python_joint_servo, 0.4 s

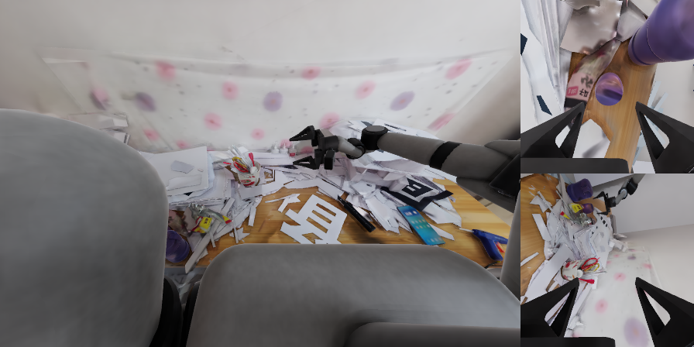R joints -50 55 -53 -91 -31 -62 0, 471 -62 281, 4 96 -27, 17 26 95, 89. L joints -59 89 -89 -80 14 -24 -47, 296 465 91, 3 -28 -96, -99 -14 1, 81. Torso joints 600. Base. Camera 62 58 588, 70 0 -71, 0 -100 1
right.servo_j([-0.873, 0.954, -0.928, -1.584, -0.537, -1.080, 0.006])
right.gripper.move(0.089)
left.servo_j([-1.038, 1.545, -1.560, -1.404, 0.239, -0.414, -0.818])
left.gripper.move(0.081)
torso.move(0.600)
base.move(0.000, 0.000, 0.000)

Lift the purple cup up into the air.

right.gripper.move(0.090)
left.servo_j([-1.053, 1.550, -1.571, -1.434, 0.239, -0.389, -0.812])
left.gripper.move(0.083)
base.move(0.000, 0.000, -0.001)
